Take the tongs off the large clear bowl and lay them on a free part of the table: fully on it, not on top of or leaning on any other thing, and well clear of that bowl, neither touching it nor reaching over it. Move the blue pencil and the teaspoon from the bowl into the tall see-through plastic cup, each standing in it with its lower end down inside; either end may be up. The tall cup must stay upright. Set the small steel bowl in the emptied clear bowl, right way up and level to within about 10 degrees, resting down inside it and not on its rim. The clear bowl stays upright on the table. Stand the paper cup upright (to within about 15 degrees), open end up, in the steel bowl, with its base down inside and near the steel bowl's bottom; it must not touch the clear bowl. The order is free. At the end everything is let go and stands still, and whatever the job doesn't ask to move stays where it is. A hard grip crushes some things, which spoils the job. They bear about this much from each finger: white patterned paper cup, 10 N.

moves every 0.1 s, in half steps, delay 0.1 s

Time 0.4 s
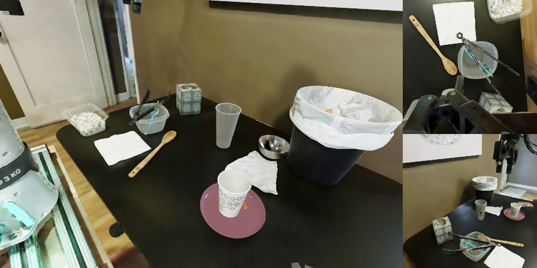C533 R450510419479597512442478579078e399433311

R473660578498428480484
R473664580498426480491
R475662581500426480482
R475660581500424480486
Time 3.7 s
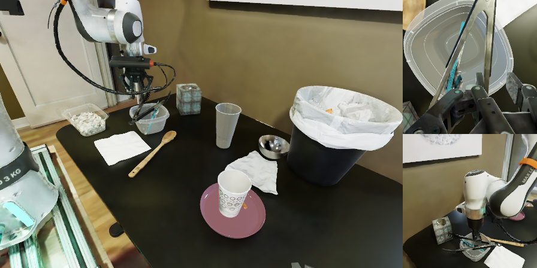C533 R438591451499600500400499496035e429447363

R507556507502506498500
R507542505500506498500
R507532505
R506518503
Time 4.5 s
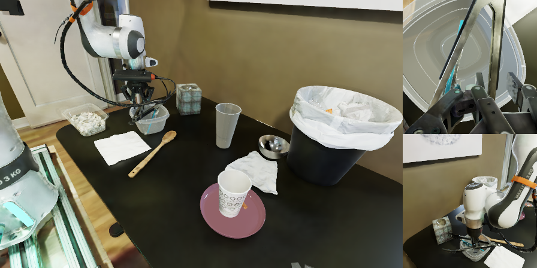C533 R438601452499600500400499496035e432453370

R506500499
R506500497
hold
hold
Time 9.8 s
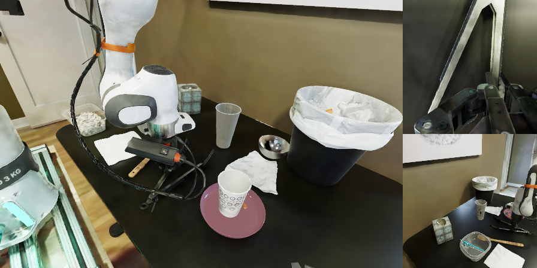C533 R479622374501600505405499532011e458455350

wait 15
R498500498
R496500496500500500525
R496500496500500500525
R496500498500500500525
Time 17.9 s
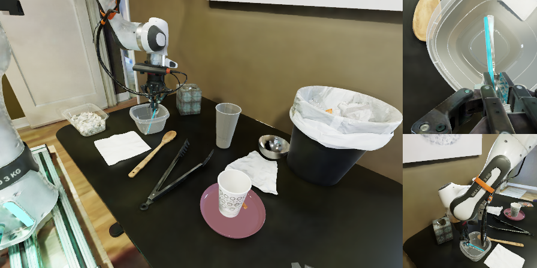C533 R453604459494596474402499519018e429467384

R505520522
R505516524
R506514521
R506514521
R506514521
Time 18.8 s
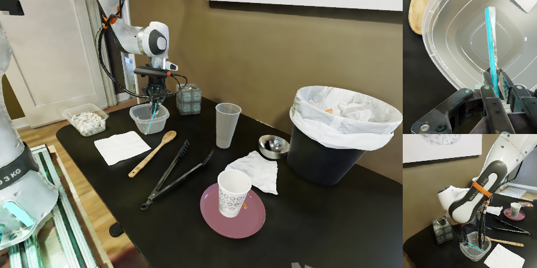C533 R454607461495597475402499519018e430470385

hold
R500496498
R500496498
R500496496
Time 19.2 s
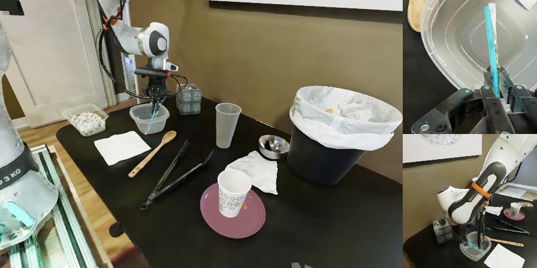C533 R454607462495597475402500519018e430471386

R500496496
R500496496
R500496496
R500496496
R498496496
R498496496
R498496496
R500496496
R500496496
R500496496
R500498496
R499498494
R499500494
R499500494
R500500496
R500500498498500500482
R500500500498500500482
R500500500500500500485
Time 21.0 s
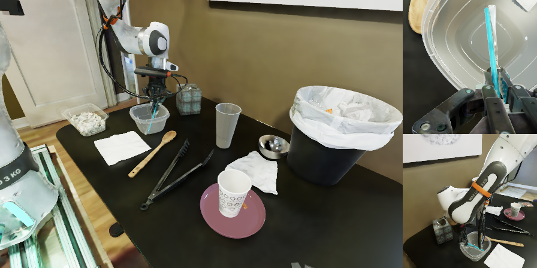C533 R454607462495597475402500519016e430471386

R500500502500500500493
R500500504500500500493
R500500502500500500493
R500482502
R500462502
R500426502
R500394502
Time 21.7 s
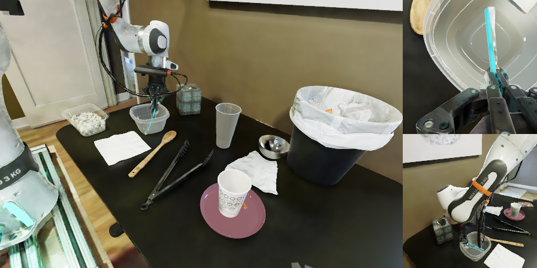C533 R454604461494596474402499519007e429469385

R502362500
R504342496
R524350481506494499493
R545366469510488501493
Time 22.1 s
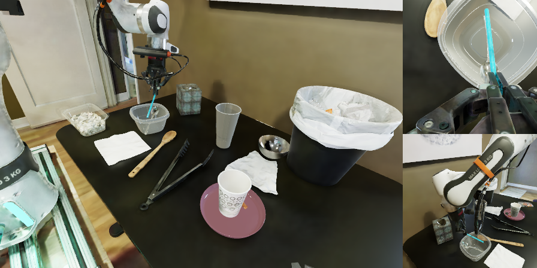C533 R455588462495596474402500520007e428462380

R581400448516480502493
R609426429521472506493
R630444421525468505493
R638454420531464505493
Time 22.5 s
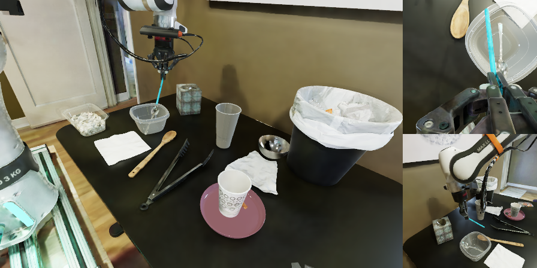C533 R467568456496598481401498511007e429451368

R636456424533464504493
R628454427535464504493
R625452433535464506493
R627450435535464506493
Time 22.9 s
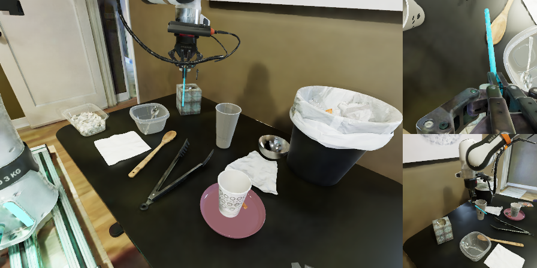C533 R490561444497600493400496494007e434445356

R632448439535464504493
R636448440535466504493
R633452444534466502493
R631452451534466502493
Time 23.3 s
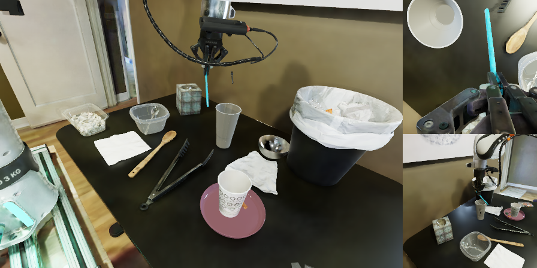C533 R508554433494600504402495479007e437442348

R619456464530470503493
R606460474527474503493
R581472491521478504493
R565482503518482502493
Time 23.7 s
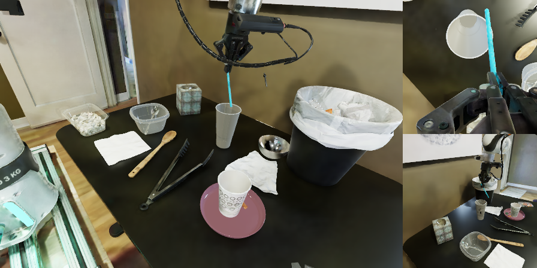C533 R527546421491598518407498464007e441442343

R544496515512488503493
R529502523510492501493
R521504526508494501493
R517504524506496501493
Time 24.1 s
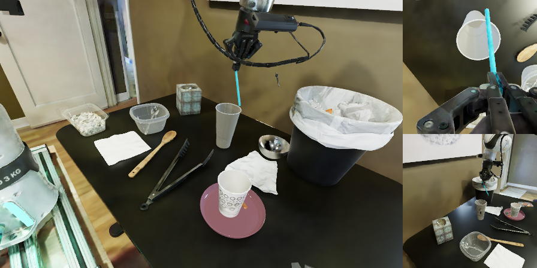C533 R532544419490597521409499459007e443442342

R517502524506496501493
R515502522506498501493
R514504520506498501493
R510504513
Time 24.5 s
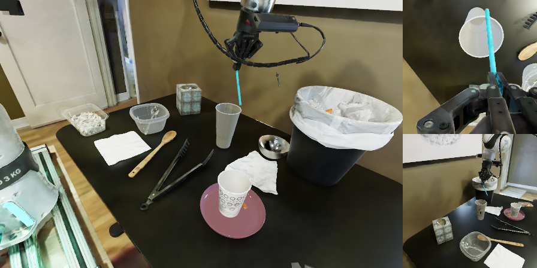C533 R533544421489597523409500458007e444443343

R507502505
hold
hold
R498498498
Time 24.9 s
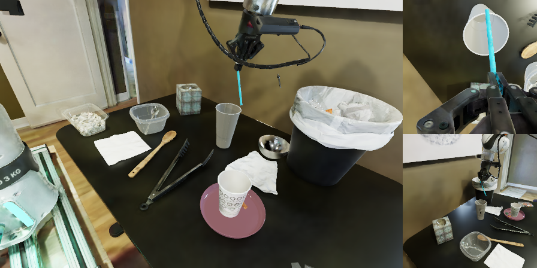C533 R534545422489596524409500458007e446444344

R496498498
R496498498
R496498498
R496498498
R496498498
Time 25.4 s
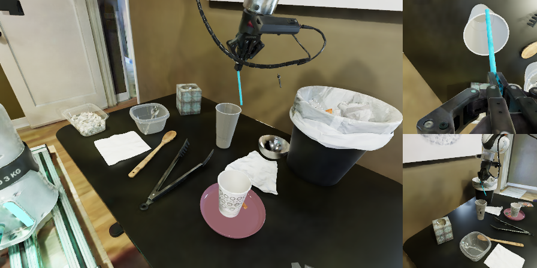C533 R534544422489596524409500458007e446444344

R498498496
R498498496
R498498496
R496498498
R496500498
R496500498
R496500498
R496502498
R491516507504500502493
R486530516509500505493
R479558529519500508493
R479584541527500509493
R486616538525500507493
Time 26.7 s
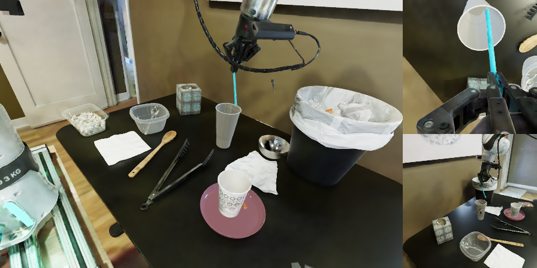C533 R530548424485594529409498458007e446445344

R497638529519500506493
R508642519514500502493
R514636515512500501493
R517622512510500499493
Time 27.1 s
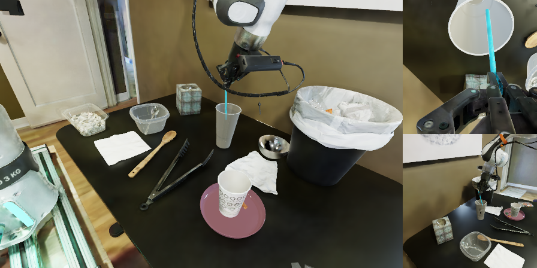C533 R527565428480591537409498458007e451449347

R517610510508500499493
R517594510506500497493
R517582512506500497493
R520570514506500495493
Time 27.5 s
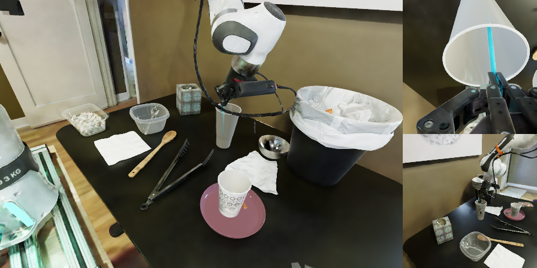C533 R526581427479590539409497458007e457455350

R520560514506500495493
R522548514
R522538514
R522526516
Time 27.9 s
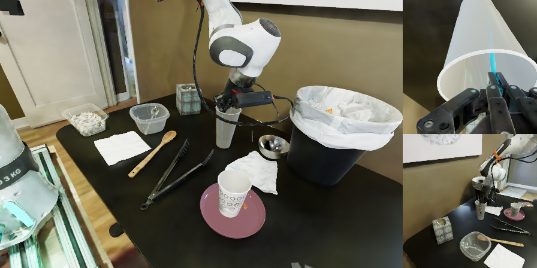C533 R526589427480590539409498458007e460458352

R522516516
R522512516
R522510516
R522510516
R522510516
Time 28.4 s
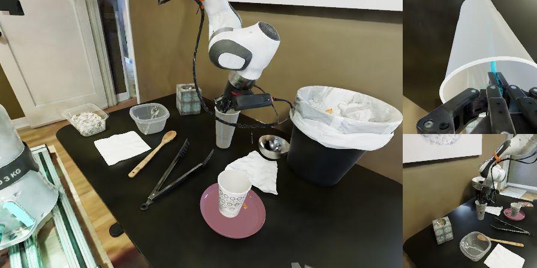C533 R526590427480590540409498458007e461459352

R519510512
R513510509
R509506505
R502502504
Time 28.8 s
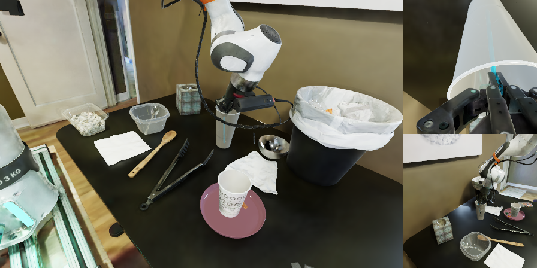C533 R529592429481589541409500458007e463461352

hold
R498496500
R498496498
R498498496
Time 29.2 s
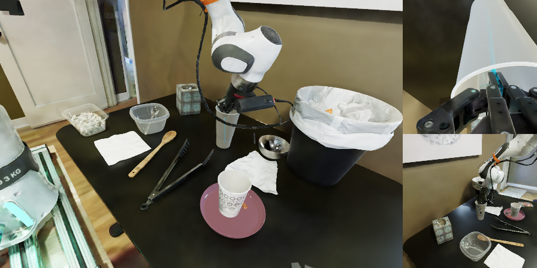C533 R529592429481589542409500458007e463461352

R498498496
R498498496
R498498496
R498498496
R498498496
R498498496
R498498496
R498498496
R498498496
R498498496
R498498496
R498498496498500500514
R496498496498500502508
R496498496498500502508
R496500498
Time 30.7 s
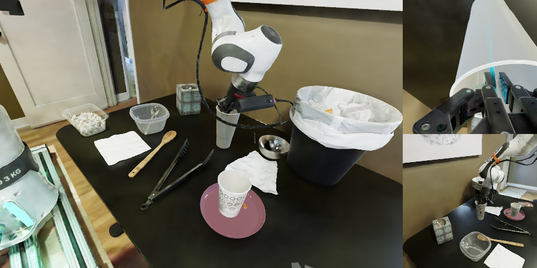C533 R530592429482589542409501458015e463461352

R494484497
R496462498
R494418501
R492382501
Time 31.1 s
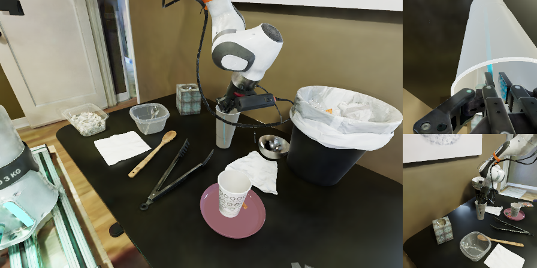C533 R529589429481589542409500458015e462459351

R462364506490506499500
R435362512480514498500
R396400524471522497510
R371438535465528496510
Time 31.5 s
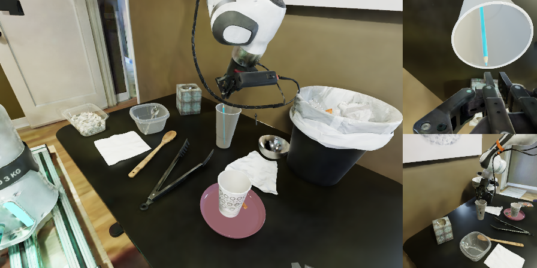C533 R528574431482590541408499461015e455452349

R354492547463532496508
R353530555461536492500
R354554561461538490511
R356564565461540490511
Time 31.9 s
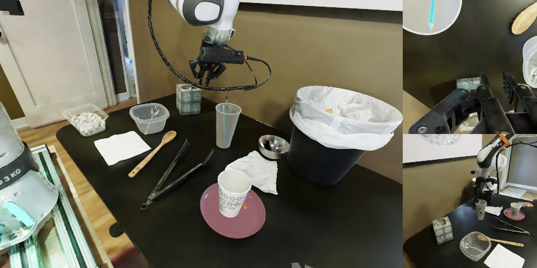C533 R503568439487596523403493477026e440444351

R361562570461540490509
R366562576463540490500
R374564579463538490516
R379566582461538492516
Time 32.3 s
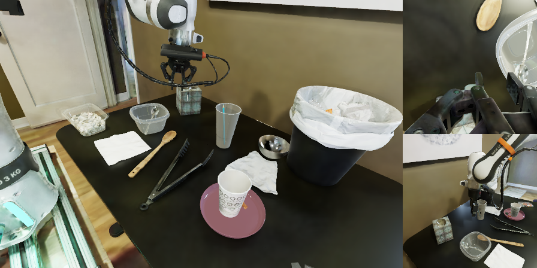C533 R480575447493599508400493495036e433445358

R399558580465534492517
R418554578469530492508
R447544564475522493500
R468536552481518492500
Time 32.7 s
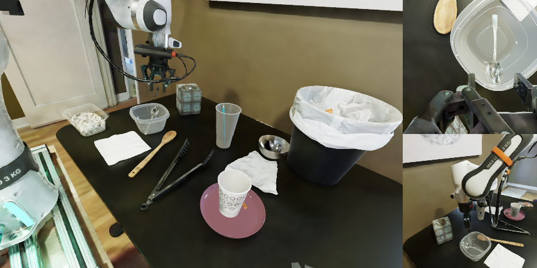C533 R457583457494599490401496515052e427451369

R494526539487512493500
R509516527491506495500
R516510520493502495500
R516508518495502494500
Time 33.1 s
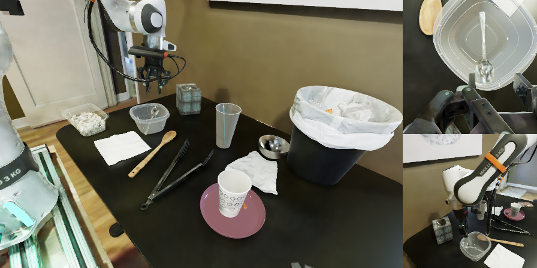C533 R453586460494599485402498520052e425455374

R514508517496502496500
R510508517
R508508515
R506506513
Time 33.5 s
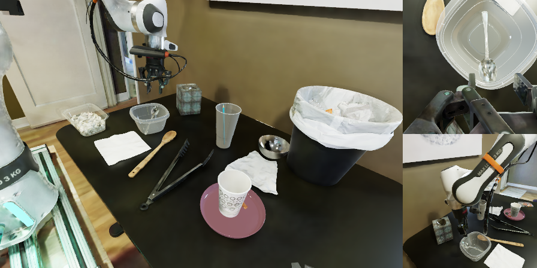C533 R454586461495599483402499521052e426457375

R503504508
hold
hold
R498496498
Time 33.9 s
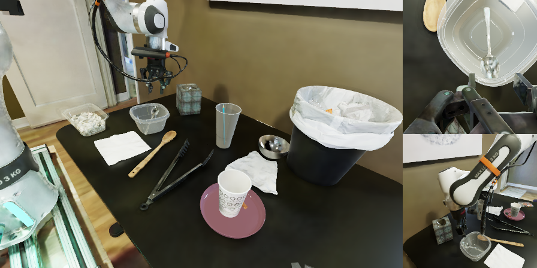C533 R455587463496598483402500521052e426458377

R498496496
R498498496
R498498496
R498498496
R498498496
R498498496
R498498496
R500498496
R500498496
R500498496
R500498496
R500498496
R500498496
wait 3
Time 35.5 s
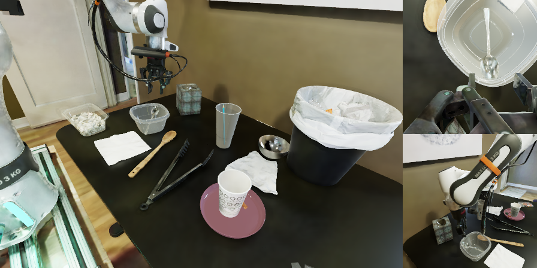C533 R455587462496598483402500521052e426458377

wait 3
R496518496
R491536493
R484564488502498500494
R481588488502498500494
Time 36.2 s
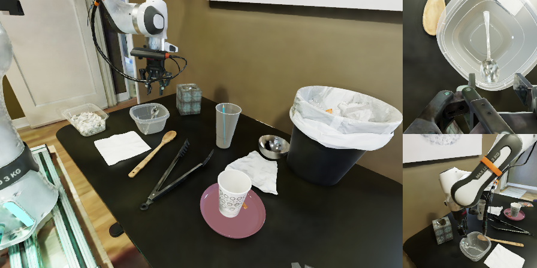C533 R454589461496598482402500521051e426458377

R483600496
R486602504
R493590513
R498578518
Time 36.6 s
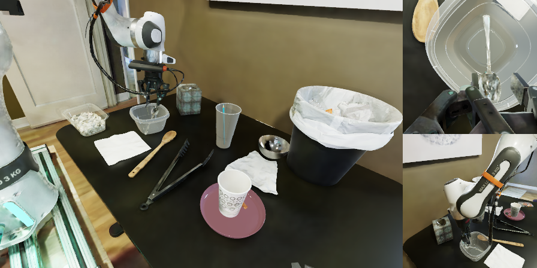C533 R452600458496598482402499520046e427461380

R501560522
R501548526
R501532528
R501524528
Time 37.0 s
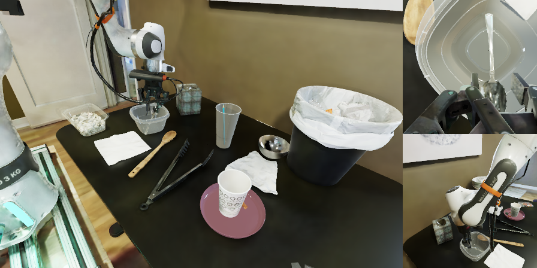C533 R452608457496598481402500520046e427465383

R501518528
R501516526
R501516524
R501516524
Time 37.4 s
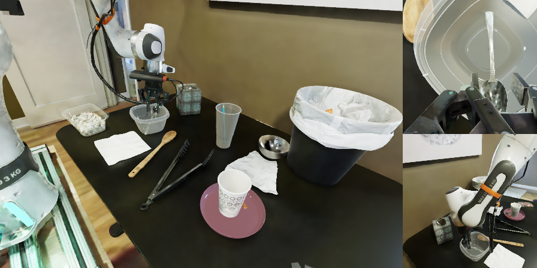C533 R452609457496598482402500520046e427466383

R502516520
R502512514
R503508508
R500502504
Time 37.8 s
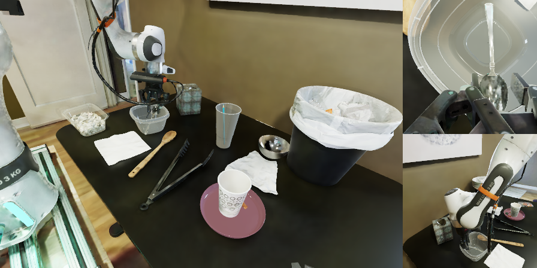C533 R452611460496598483402500520046e428468384

hold
R500494498
R500494496
R500496496
R500496496
R500496496
R500496496
R500496496
R500496496
R500496496
R500496496
R500496496
R499496494
R499498494
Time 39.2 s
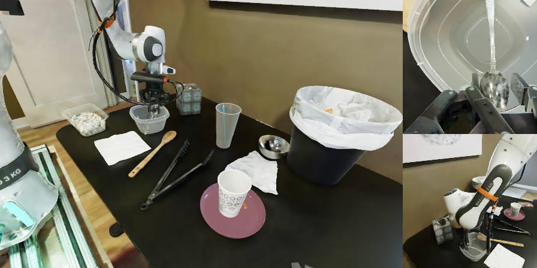C533 R452611461496598483402500520046e428469385

R499498494
R497500494
R497500494
hold
hold
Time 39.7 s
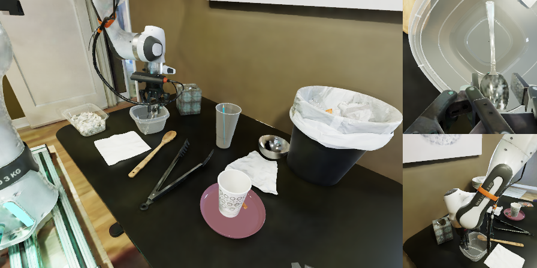C533 R452611460496598483402500521046e428468385

R500500500500500500460
R500500502500500500460
R500500502500500500460
R500500500500500500466
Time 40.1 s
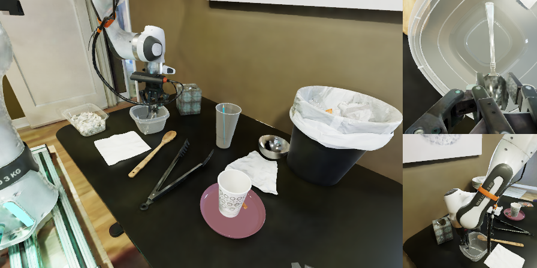C533 R452611460496598483402500521034e428468385

R500500500500500500467
R502500500500500500467
R502480500
R500458500
R500416500
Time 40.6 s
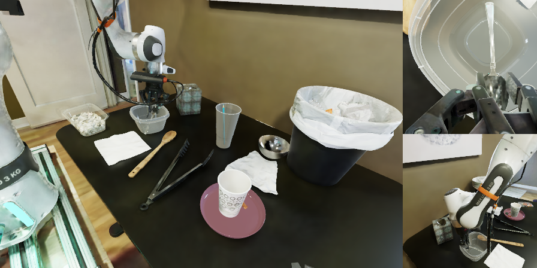C533 R452610460496598483402500521034e428468384

R500380498
R505346493
R511328487
R541342471506498497490
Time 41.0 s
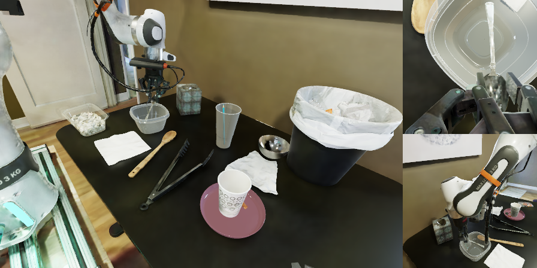C533 R452597462496598483402499521034e427462380

R569364456512498497490
R608400437518496496490
R636426424520494496490
R654442420524494495490
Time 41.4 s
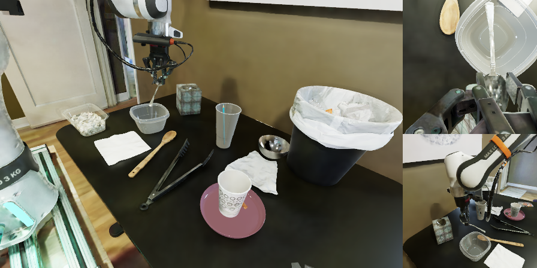C533 R463573457497599488402500521034e427449366

R656448424526494495490
R653448430528494495490
R648444437530494497490
R646442441532494496490
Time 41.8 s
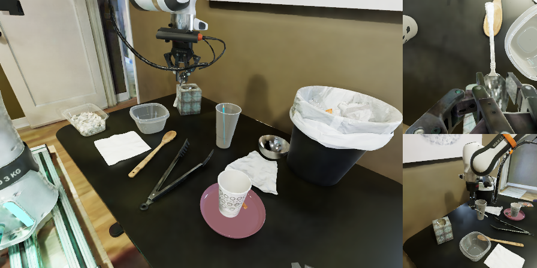C533 R485565445500600497402500521034e431444356

R648442443532494494490
R649442445530494495490
R647444447530494495490
R632450457528494495490
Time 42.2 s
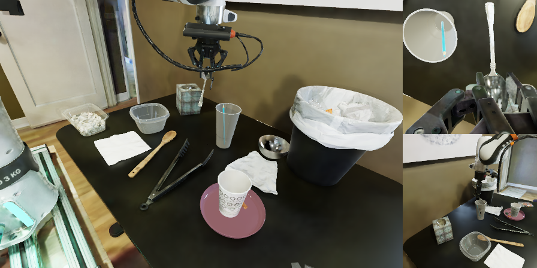C533 R511556433502599512402499519034e434441348

R621454468523494493490
R597464487519494494490
R576472499515494494490
R550482512512496497490
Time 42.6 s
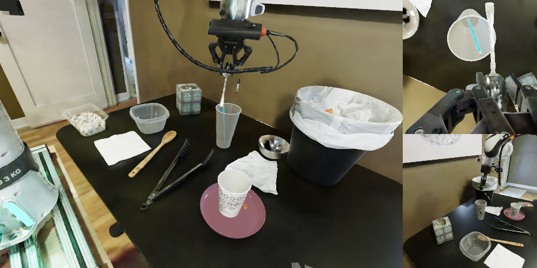C533 R527549424503598521402499518034e437440343

R532492518508496497490
R523498522506496497490
R519500522506496497490
R519500522506496499490
